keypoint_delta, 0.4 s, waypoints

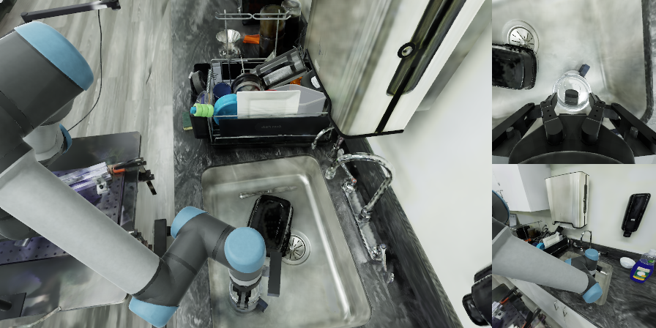R -2 827 200, 0 100 1, -12 1 -99, 62. Camera 819, 0 81 58, 100 0 0

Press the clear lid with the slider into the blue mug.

R501501504499500495500499504
